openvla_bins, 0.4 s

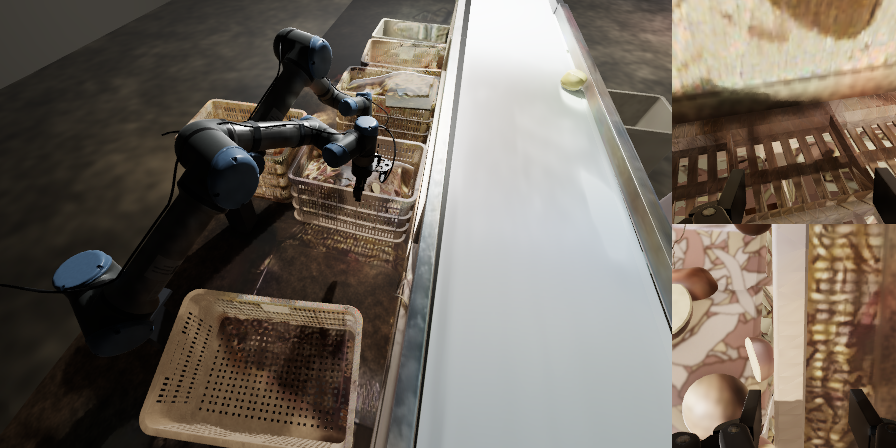R 92 -114 1175, 0 61 79, -28 76 -58, 51. L 151 -318 1543, 7 91 41, 93 8 -35, 70. Camera 1122, 0 -61 -79

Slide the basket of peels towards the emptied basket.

126 133 127 128 128 128 147 128 128 128 128 128 128 203
